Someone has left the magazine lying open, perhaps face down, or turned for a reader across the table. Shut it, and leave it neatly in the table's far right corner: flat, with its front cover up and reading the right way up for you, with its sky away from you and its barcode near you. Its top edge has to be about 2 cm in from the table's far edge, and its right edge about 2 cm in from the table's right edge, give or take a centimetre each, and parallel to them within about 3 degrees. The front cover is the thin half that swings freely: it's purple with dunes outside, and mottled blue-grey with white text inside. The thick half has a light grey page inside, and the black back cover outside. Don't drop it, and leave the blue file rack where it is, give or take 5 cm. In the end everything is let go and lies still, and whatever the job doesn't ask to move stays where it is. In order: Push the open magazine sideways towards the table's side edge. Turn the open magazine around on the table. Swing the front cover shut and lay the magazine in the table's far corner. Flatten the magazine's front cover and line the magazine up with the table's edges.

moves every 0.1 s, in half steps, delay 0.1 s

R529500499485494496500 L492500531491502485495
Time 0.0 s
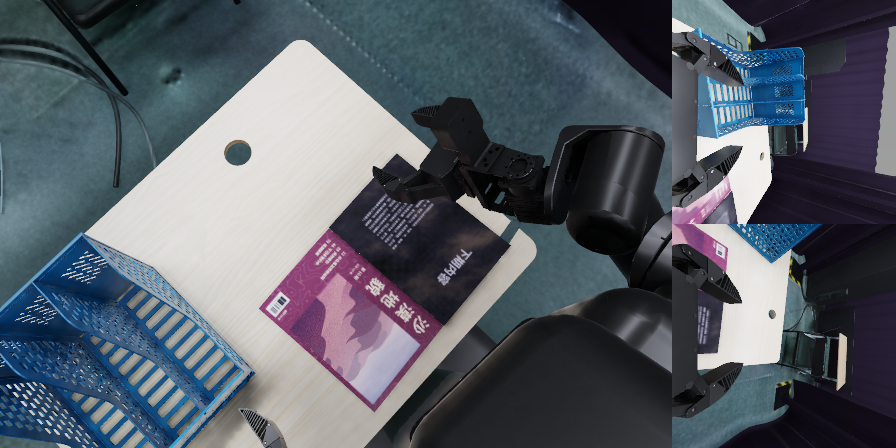C577 R515698325434560546558500582094e615686261 L454697229442526577580501560095e543651124

R560500501469488492500 L483500564482502473495
R597494524458488487489 L499488605479506461487e398640539
R633508523439480480489e631382669 L522494628476506452488e370718645
R662520529424476476484e647340672 L557508642467512444483e374738777
R680524538414476473489e639310663 L587516654472512443487e364700787
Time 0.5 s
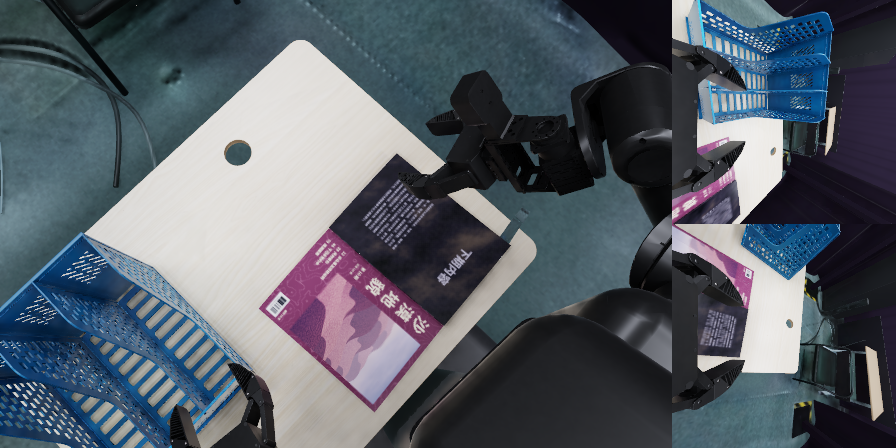C577 R527703321435574518546519587086e622680275 L453702243453553571577487562082e531670132

R624506546446490479494e588352604 L581498629469518452492e327652754
R583536530457490482491e532402573 L606500632462528448488e278604697
R577574506444480483493 L624504639458536441491e183548627
R576606504433478478488 L649526631449538426484e127496603
R567626497428474475491e429370651 L664562608432536414488e153468623
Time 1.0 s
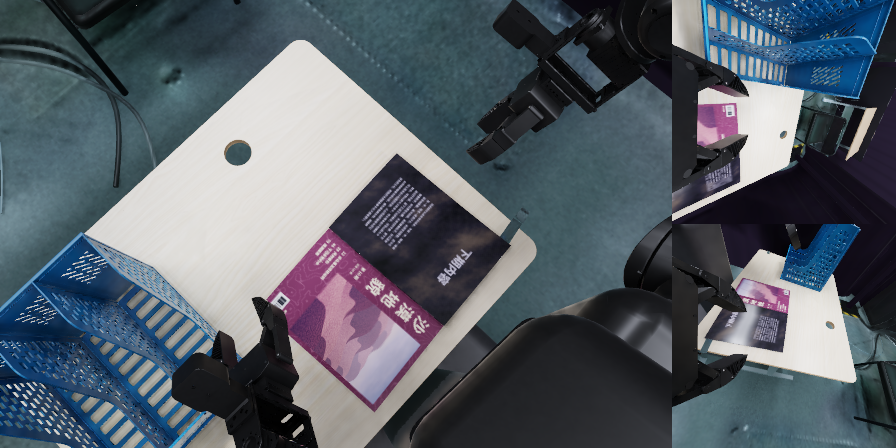C577 R551712327448580469538554575072e637652300 L467704266474568569570465562064e508691159

R554642490448482476492e418456606 L665616563413532408483e226456636
R546648490462488480500e419532557 L653648531403526412488e317456642
R533634486477492486500e438558525 L633650515425516447491e415474608
R507608475488494491500e453560506 L611622519463506482500e494498562
R493548481 L607592510491504495500
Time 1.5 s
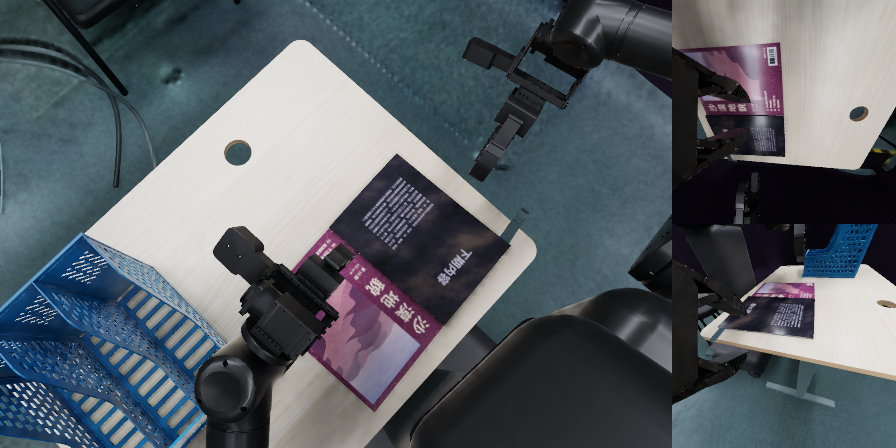C577 R557740323462571441538570560063e625648316 L501724282527589535559455567046e471688180

R494506500 L592584498
R498498506 L570570486e519508491
L550552482e503502488
L517528490
L505510495
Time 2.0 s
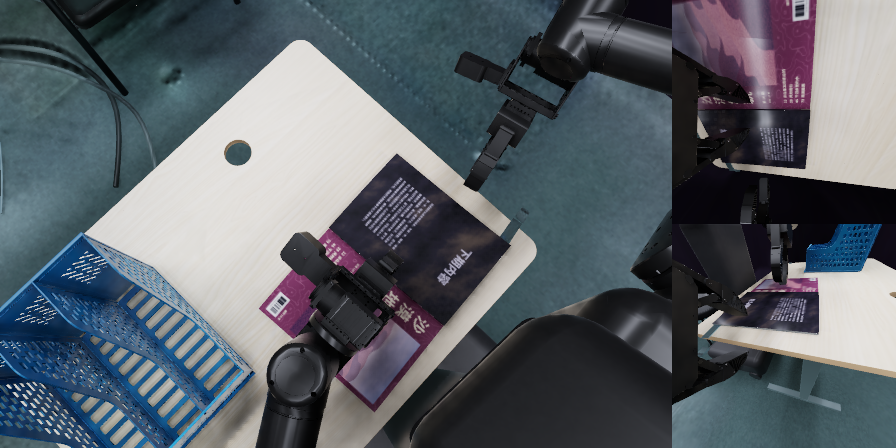C577 R557743322463571440538571560063e623651316 L519741282529590533559456567045e477691181

hold
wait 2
R499504498 L503504503
R497510497 L505508505
R497512495 L507508506
R495512495 L507508506
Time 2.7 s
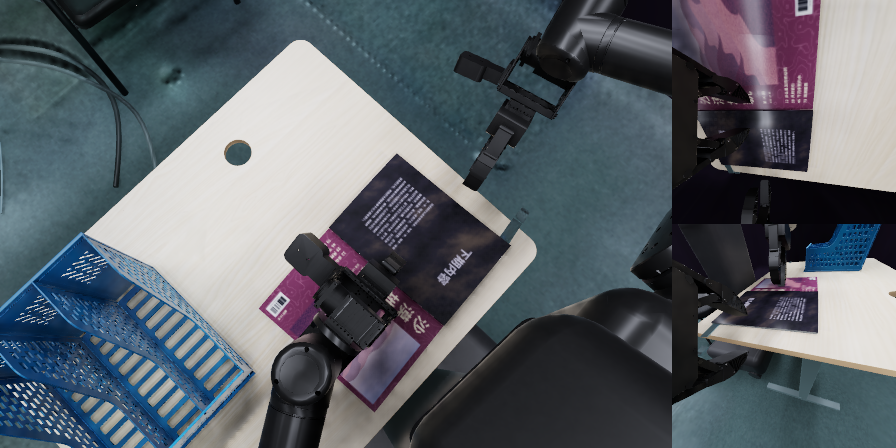C577 R556744322463571440538570560063e622652316 L519742282529590533559456568045e477691182

R497512495 L507510506e487494509
R495510495 L507508506e483494508
R497510495 L503508505
R495512495 L507508506500498500500
R496512493 L507508506
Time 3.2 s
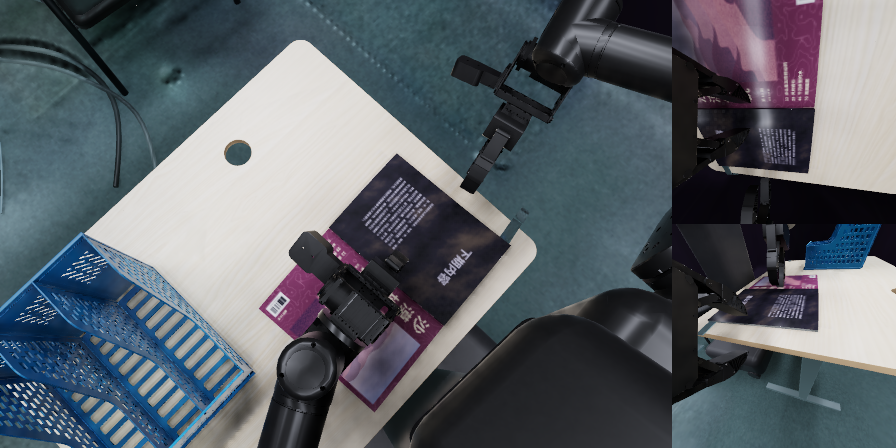C577 R556746322463571441538570560063e621653316 L521744283529590533559456568045e476690183

R496512493 L506508502e490496506
R495512495 L502510501e484494504
R497510495 L498508499
R495510495 L500506500
R495512495 L500508500
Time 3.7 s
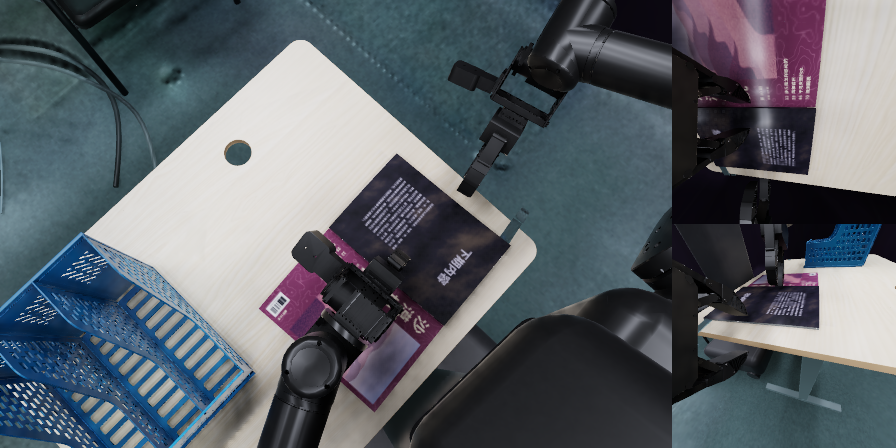C577 R555749321463571440538570560063e620655315 L522746284529590533559456568045e475690184

R500500500 L500500500
R500500500
L500498500
R497502497
hold
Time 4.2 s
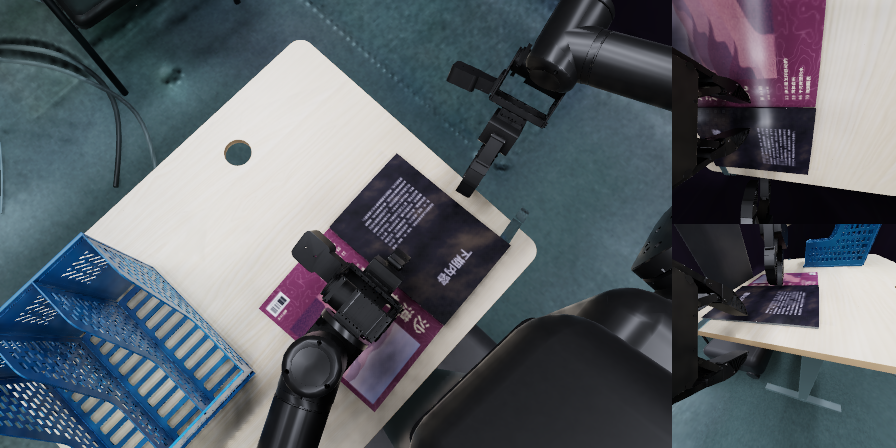C577 R555749321463571440538570560063e620656315 L522746284529590533559456568045e475690184

hold
R501502496
R501502496
R499504496 L503498503
R498506493 L507498506
R500506494 L514498516
R499506496 L520500524
R501504496 L530500535
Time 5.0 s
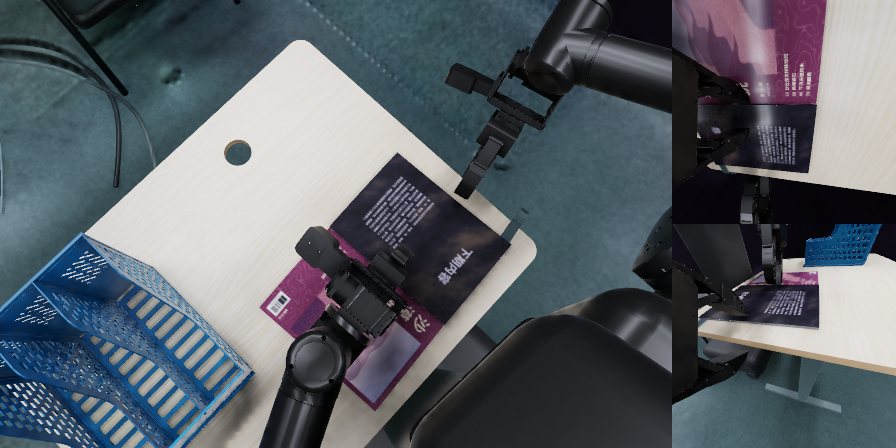C577 R554750320463571440538570560063e620656315 L524746286529590533559456568045e476690187

R501502496 L535500540e509496546
L536498543e507494550
L534498544
L531500537
L527500532
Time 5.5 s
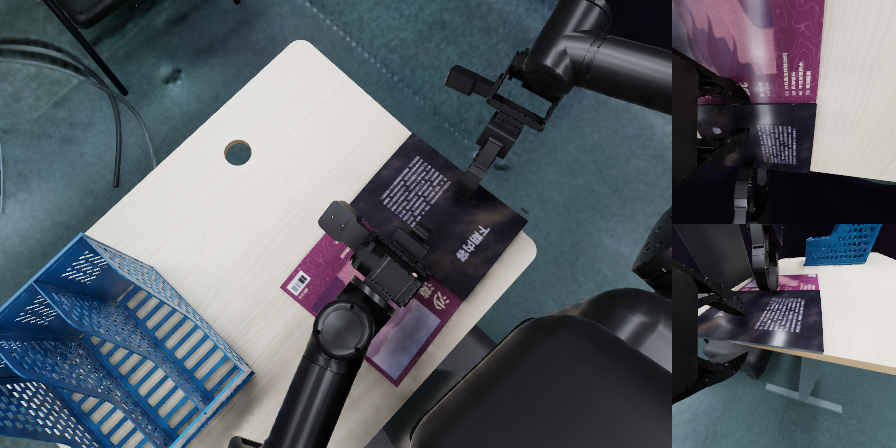C577 R554751320463571440538570560063e620657315 L532745296529590533559456568045e480689197

L514502516
L504500507e492494508
Le487496503
hold
hold
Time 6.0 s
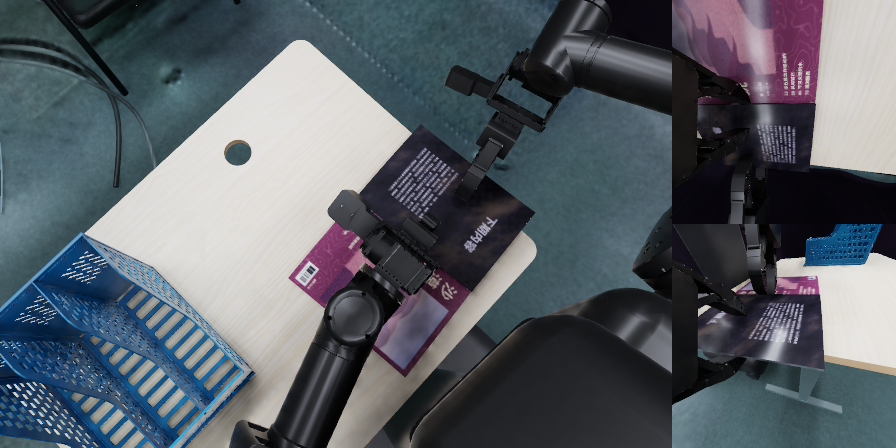C577 R554751320463571440538570560063e620656315 L535745299529590533559456568045e481689201

hold
R502492501498498501500 L495470495
R502484501 L489438489
R500472506497498503490 L470410471
R500462508497496503490 L453400452
R503460511495498505478 L436410435e421478446
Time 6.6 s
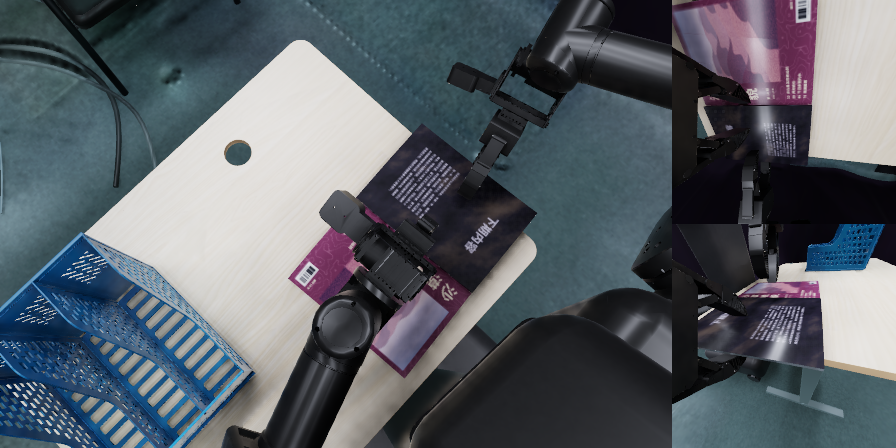C577 R555747320463569438536572559058e620654316 L530733294528590532559457568045e476688197

R503460511493500504482 L433420426e411468439
R503462511495500503469 L420436419
R499462510499500502476 L423440417
R495462505502500501471 L418450412
R496464501505500497481 L418456410e422428396
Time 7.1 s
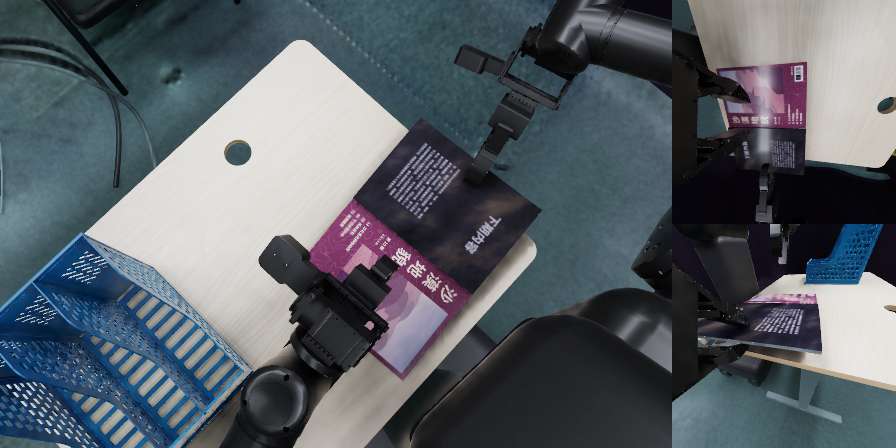C577 R555737322461566435534575556025e622649318 L512716274529590533558456568045e458680179

R495464497512498493477 L417464409e424410391
R493458494517498492478 L410466410
R493452494524498488478e519450507 L411470406
R495450495532500482490e516442510 L411474406
R499472502522498487490 L412478404
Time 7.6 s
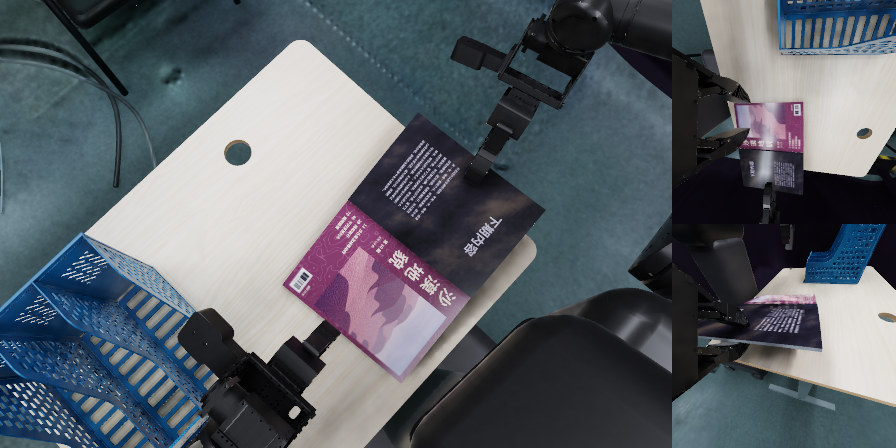C577 R553726319466576445540565565024e626641319 L491707251530589533558455568045e444656151

R505494505507498496476 L412480404
R507506506503500497476e498476508 L410484402
R507506506503500497476e497472510 L408486401
R507506506 L442494439
R506506508 L477500479
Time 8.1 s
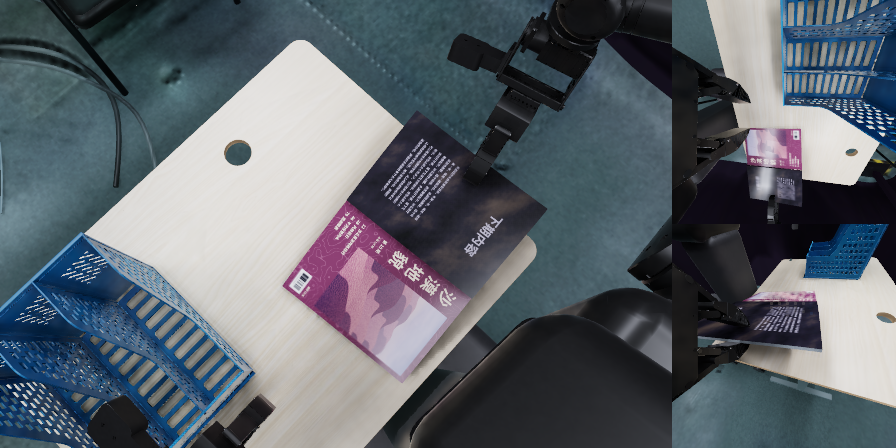C577 R552723319469580448541560568025e626635320 L470703228529590534559456568045e445620130

R505504505
R503504505
R503502505
hold
hold
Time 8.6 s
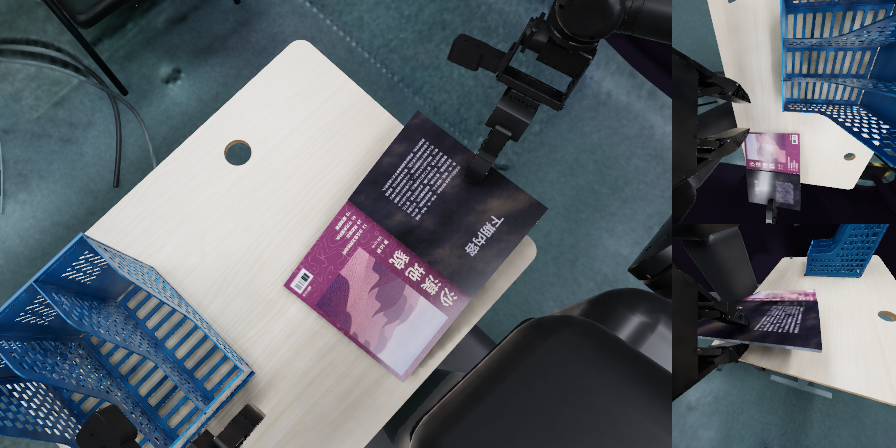C577 R553723319470581449542559569026e626635320 L469703226528590533559456568045e446617130

hold
hold
R498486501496502501490
R496474501491502502490
R488454497485504502490
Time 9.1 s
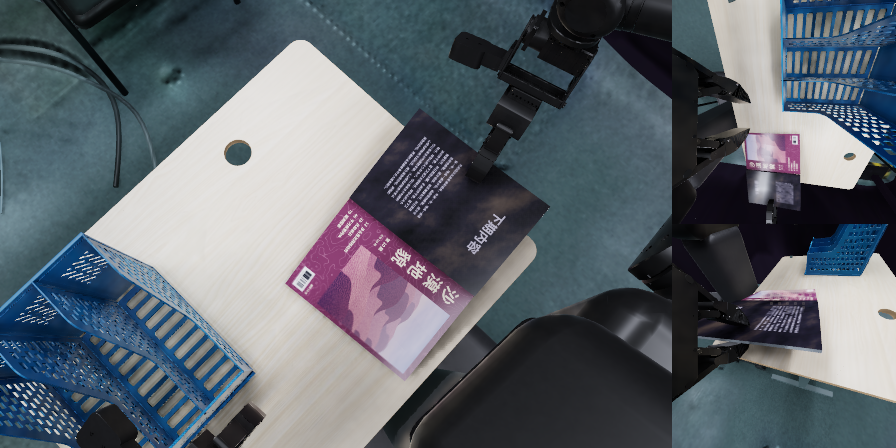C577 R553722320470580449542559568025e626634321 L469702226528590533559456568045e446617130

R485444496482506504476
R478432488482508506478e497468510
R478424480484508506481e502452509
R479420478488506505484
R478416475491502504487
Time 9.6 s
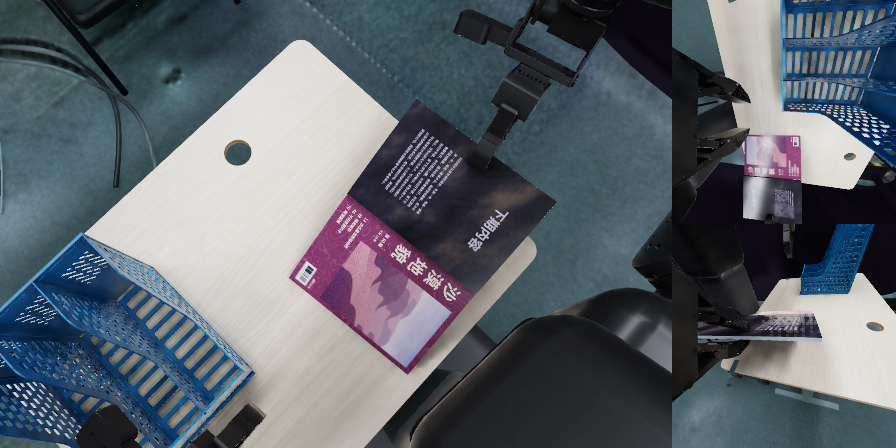C577 R550707318466573441545568558013e625629323 L469702226529590533559456568045e446617130

R468410481493494502489
R457406489497488503491
R436434524498474508493
R456462524499474502495e424440546
R440464548500458500500e376430562
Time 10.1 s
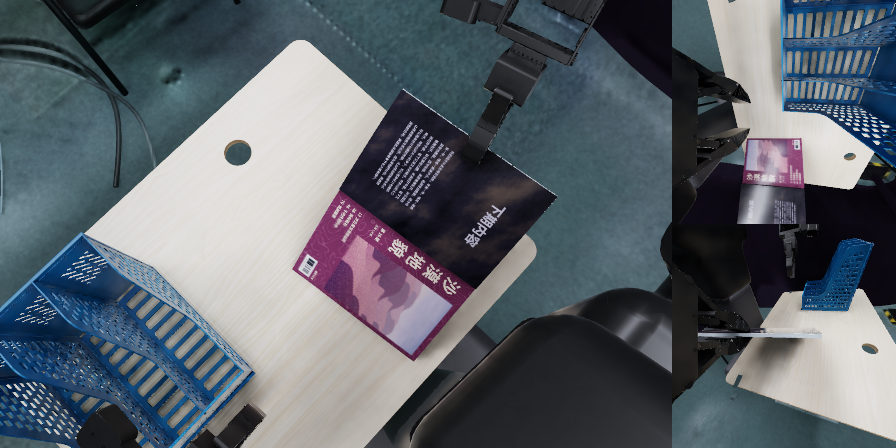C577 R544692316468570437541571558005e619625326 L469702226529590533559456568045e446617130

R433464565503440497500e344420564
R426462582507428496500e323412558
R435458580512420495496e327406543
R446456570514416493497e335404528
R457456551515412491497e347410513
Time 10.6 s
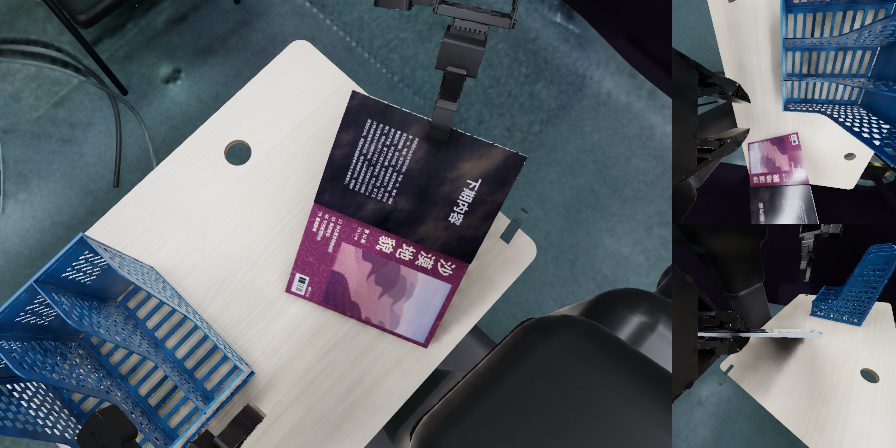C577 R531691323487569429518572567005e598618335 L469702226529590533559456568045e446617130

R469464529513416491496e369424500
R477480502506432493496e403450493
R481494487501446496497
R481496476499448498497
R479496470499448498497
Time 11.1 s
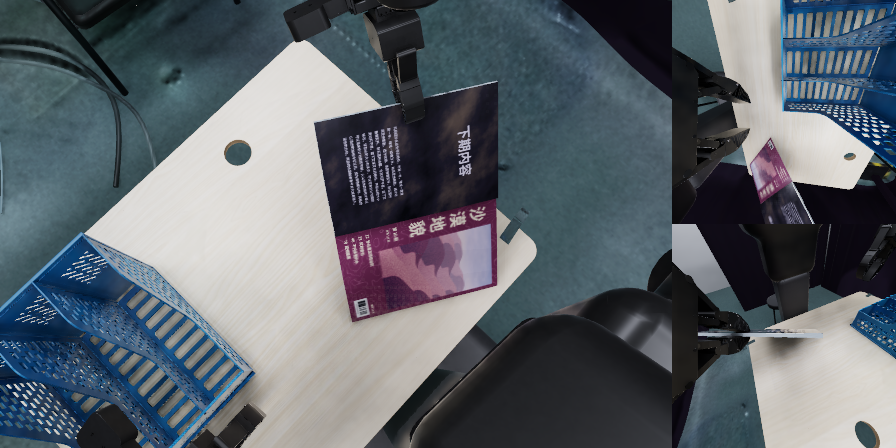C577 R524687328530575441476566571004e572605335 L469702226529590533559456568045e446617130

R481496464497448497497
R481496462497448497497e440470478
R484496467499448498497e441464474
R488494474499446498497
R492494475499448498497
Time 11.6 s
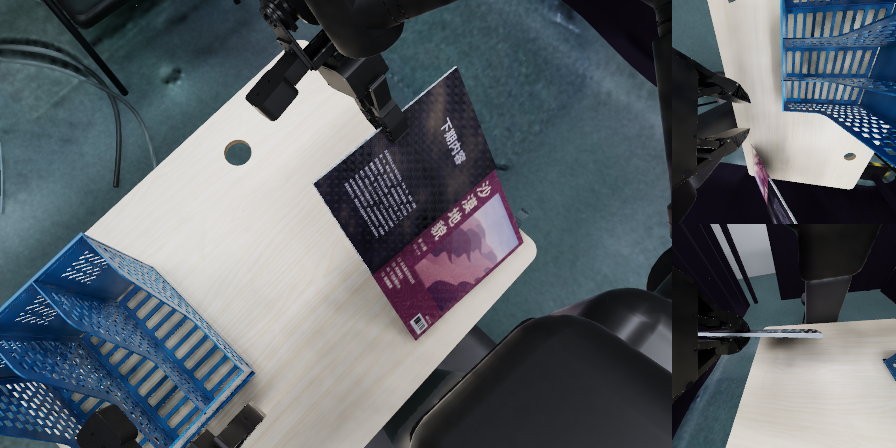C577 R519686322554575462446566553004e558599331 L469702226529590533559456568045e446617130

R494494476499448498497
R494490478498448499497e462462471
R495490478498448499497e463456467
R499490489501470498497
R505496491501492498497
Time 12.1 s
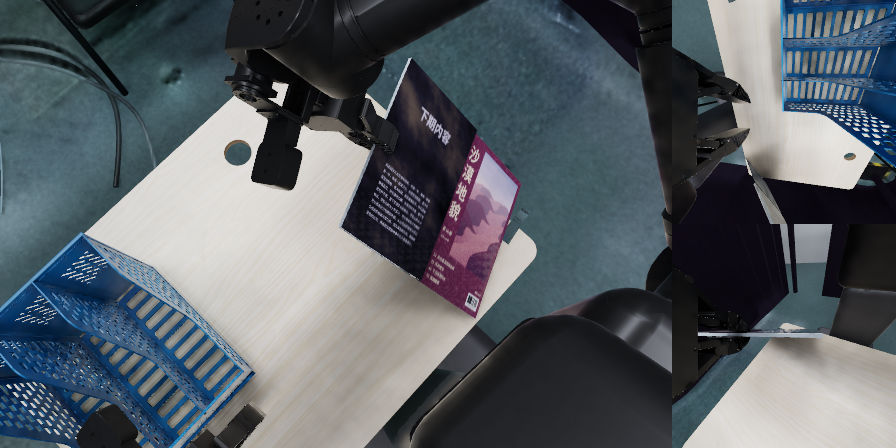C577 R516686318564576489428564525004e550593325 L469702226529590533559456568045e446617130

R506498493
R504496493
R504496493
R504496493
R504496493
